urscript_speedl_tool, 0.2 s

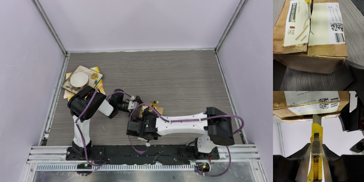R 50 800 360, 6 70 71, -97 -13 21, 24. L 18 920 391, 96 18 -20, -22 11 -97, 81. Camera 956, -3 86 51, 100 3 0

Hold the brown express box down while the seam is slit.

speedl(in_tool([0.002, 0.002, 0.002, 0.01, -0.01, -0.01]), a=5) # right
rq_move(255) # right
speedl(in_tool([0.004, -0.010, -0.002, 0.04, 0.00, 0.04]), a=5) # left
rq_move(48) # left
